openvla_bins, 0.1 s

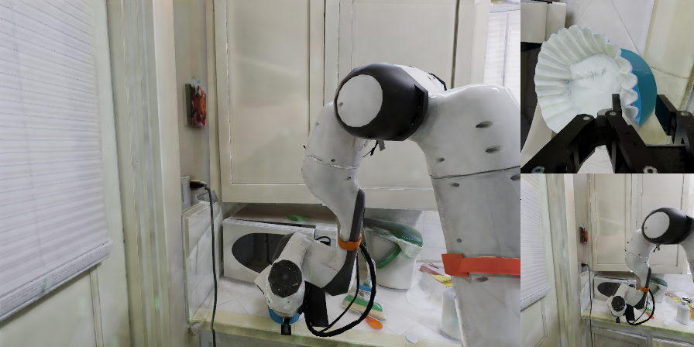R 79 430 777, 9 63 77, -4 77 -63, 35. Camera 561, 0 -99 -11

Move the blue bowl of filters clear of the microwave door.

128 128 128 128 128 127 0
